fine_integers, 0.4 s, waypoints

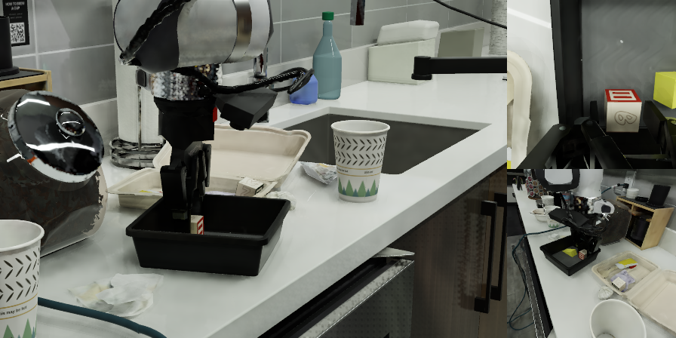R 418 519 26, 3 1 -100, -100 3 -2, 48. Camera -592 232 366, 95 19 -25, 19 -98 0
41811,51856,2609,-21720,22363,-176,4821

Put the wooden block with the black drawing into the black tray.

42772,51590,7984,-21683,22402,-177,4841
